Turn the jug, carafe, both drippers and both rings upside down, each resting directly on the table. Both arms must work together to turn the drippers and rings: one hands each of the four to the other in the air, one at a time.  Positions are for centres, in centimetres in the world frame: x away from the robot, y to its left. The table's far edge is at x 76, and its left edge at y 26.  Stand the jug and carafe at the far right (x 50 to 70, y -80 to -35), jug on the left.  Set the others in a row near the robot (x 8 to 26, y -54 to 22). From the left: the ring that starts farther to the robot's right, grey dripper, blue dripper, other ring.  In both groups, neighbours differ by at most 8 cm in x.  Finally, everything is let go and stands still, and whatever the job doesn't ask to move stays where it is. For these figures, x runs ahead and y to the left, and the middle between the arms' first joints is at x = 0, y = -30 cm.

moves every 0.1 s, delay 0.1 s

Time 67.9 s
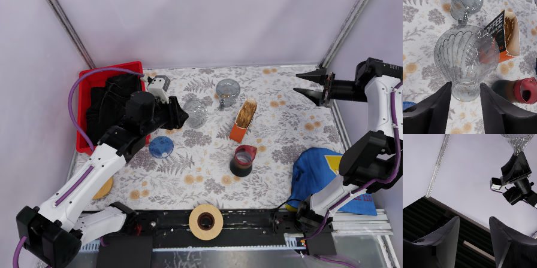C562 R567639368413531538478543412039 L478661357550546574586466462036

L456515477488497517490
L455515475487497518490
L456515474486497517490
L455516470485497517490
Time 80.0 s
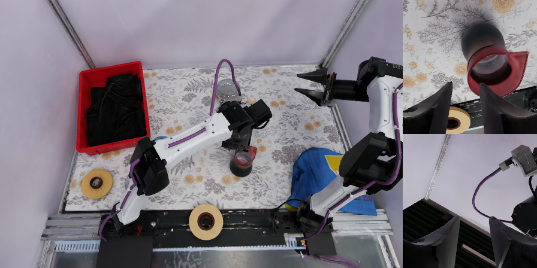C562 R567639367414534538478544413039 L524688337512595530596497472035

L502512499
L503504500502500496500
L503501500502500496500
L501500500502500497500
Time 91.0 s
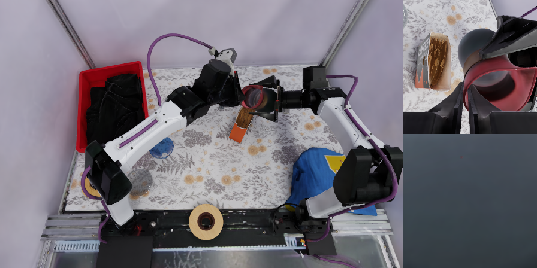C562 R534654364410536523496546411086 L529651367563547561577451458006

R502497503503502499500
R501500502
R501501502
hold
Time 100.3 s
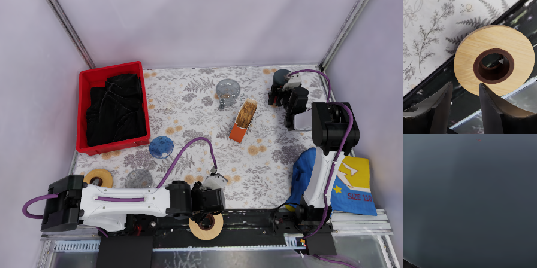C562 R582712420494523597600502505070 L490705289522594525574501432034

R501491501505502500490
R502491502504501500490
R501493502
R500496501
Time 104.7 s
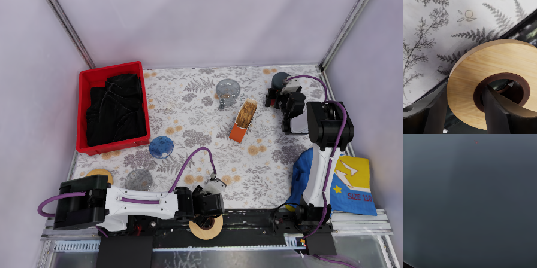C562 R582716421497519598600500503086 L491720289522594525574500433041

R500502499 L499493500
L502484502497499499490
L505475504495498498490
R500499495 L514467508488496494490
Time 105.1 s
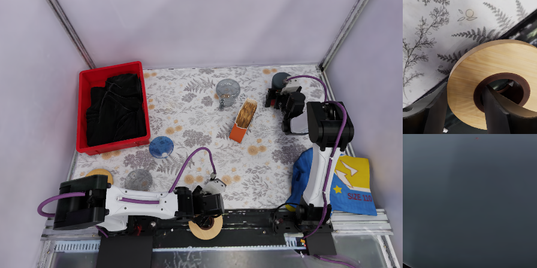C562 R582716421497520598600501503086 L490719289521595525574501433041

R500498491 L523461513484494489490
R502494478 L528460517480494485490
R503489465 L527460517479495483490
R504477457 L526460516479497482490
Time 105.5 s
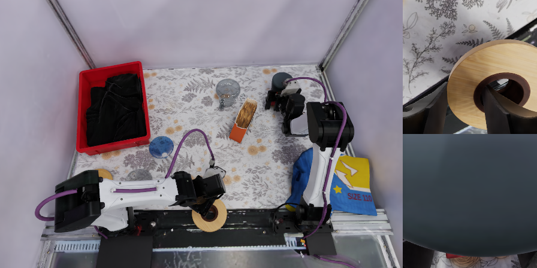C562 R582718419497522597600501503086 L493713294524596516580490441041

R505467457505500499500 L526459517481499481490
R505465467507500499500 L524463512484501482490
R506465468508500500500 L524463513485501482490
R506467466507499500500 L523463515485500482490
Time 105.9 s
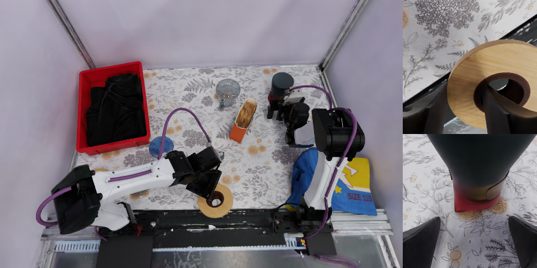C562 R581715403497525597600501503086 L499704302537593502582468452041

R505472466506499500500 L522465515486500483490
R500469466507498502500 L523462520486500481490
R495466467508496503500 L524459521485500480490
R494472471507496504500 L522462518487500482490
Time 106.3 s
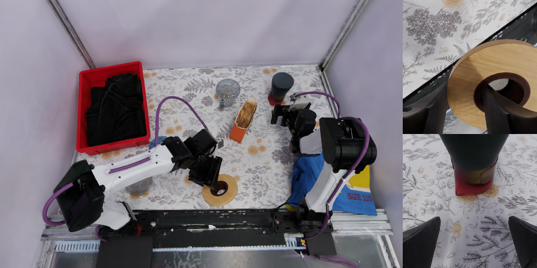C562 R582709393497523597600501503086 L503697308548587493579453462041

R488467471509494507500 L523457522486500480490
R483464470510493511500 L523453524484500478490
R475460465510490515500 L524448532481498475490
R469452465512487518500 L523445537480497474490
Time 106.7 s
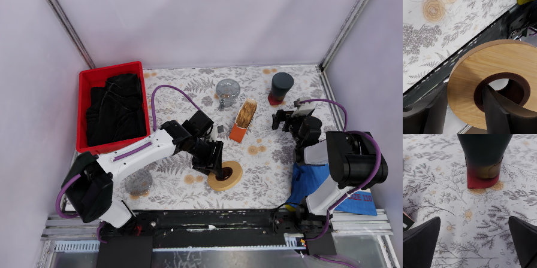C562 R580703385493519598600505507086 L507690315558580486575440471041

R463449468512485520500 L519444537479498474490
R459454467511482521500 L517442536479499474490
R456458466508481521500 L513442537478499473490
R451462465507479522500 L508443538477499473490
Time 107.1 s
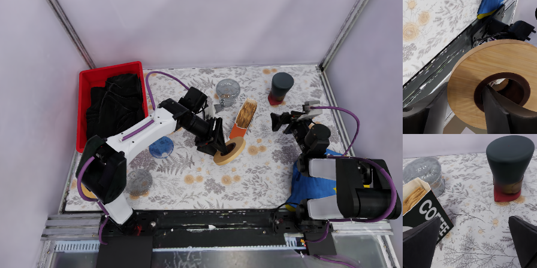C562 R571686375479502598596520520086 L513679331575563479562423490041

R452466466505480520500 L504448534479500475490
R455472468503481519500 L501451530481501477490
R461478472502484517500 L499455522483502479490
R463480473501485517500 L498459515486503482490
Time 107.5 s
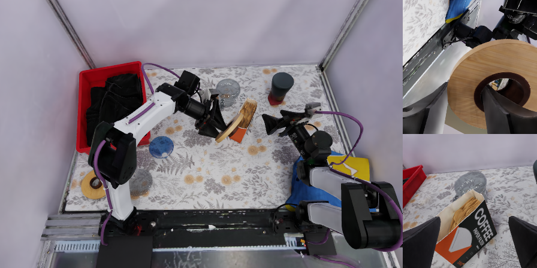C562 R558673366463489592586534538086 L514672344585546474549413507041

R464480473501486517500 L497464511489503484490
R466478474502488516500 L496468508491503486490
R467474474503489517500 L496471504494503488490
R469473474503490518500 L497474502496503489490
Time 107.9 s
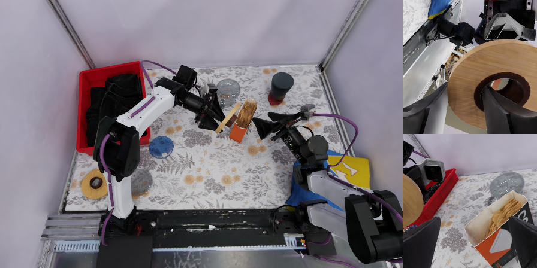C562 R546667359452482586573545551086 L514668348588537471542411516041

R475477478502492517500 L497476501497503490490
R477477478501493518500 L497477501498502491490
R480478479501495518500 L497478501499502491490
R482479480501495517500 L497479501499502491490
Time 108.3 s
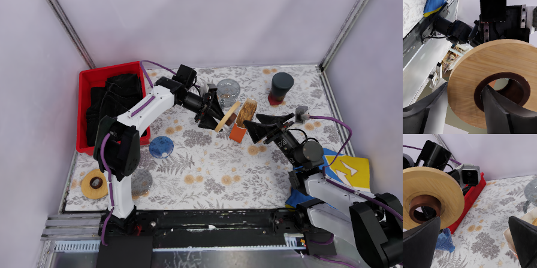C562 R537660354446474580562553559086 L514667348589535470541410518041

R487480483500497516500 L498480501500502492490
R493483486500498514500 L499483500501502493490
R495486488499499512500 L500487499501502495490
R497487489500499511500 L500493498500502497490
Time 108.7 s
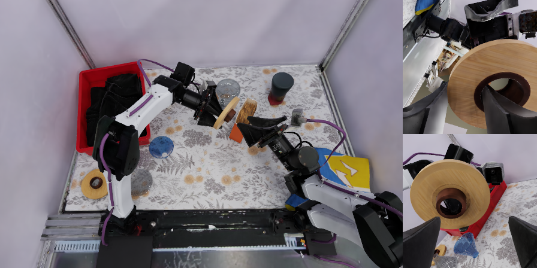C562 R529654348445466576549561562086 L514663349590529469536409518041

R497490491500499509500 L500497498
R498492492500499508500
R499494493500499507500 L499502499
R498494493500499507500 L499503499
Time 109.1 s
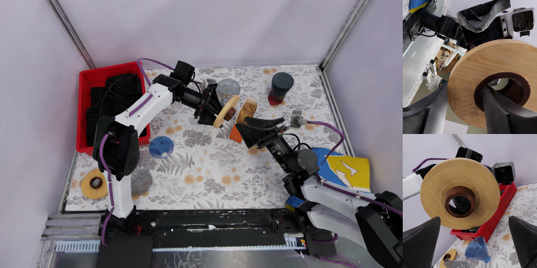C562 R527651346446463575543564563086 L514661349591527468534408518041

R498495492499499507500 L499503499
R498497493499499506500 L499503500
R500499496499500504500 L500502500
R503500498 L500502500
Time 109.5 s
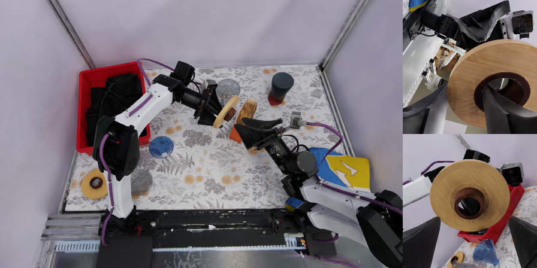C562 R526650344447460575539566564086 L514661349591527468534408519041

R503501498 L500502501
R502501497 L500502501
R502501497
R501502497
